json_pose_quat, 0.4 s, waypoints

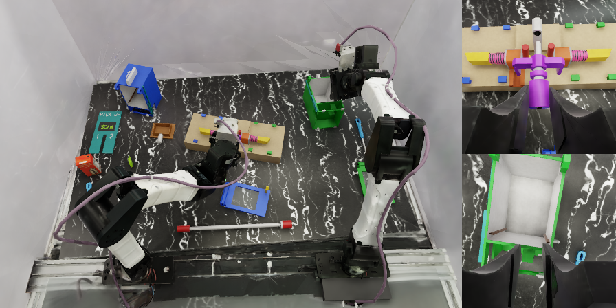R 537 -334 138, 66 15 -73, 24 -97 1, 27. L 350 36 128, 92 -21 -34, -23 -97 -1, 22. Camera -184 18 967, 51 1 -86, -2 -100 -3
{"right": {"position": [0.537, -0.334, 0.138], "rotation": [0.038, -0.924, -0.115, -0.363], "gripper": 0.027}, "left": {"position": [0.350, 0.036, 0.128], "rotation": [0.060, 0.813, -0.097, 0.571], "gripper": 0.022}}

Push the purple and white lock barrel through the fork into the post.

{"right": {"position": [0.556, -0.351, 0.135], "rotation": [0.019, -0.936, -0.062, -0.345], "gripper": 0.026}, "left": {"position": [0.351, 0.036, 0.126], "rotation": [0.057, 0.814, -0.095, 0.570], "gripper": 0.008}}
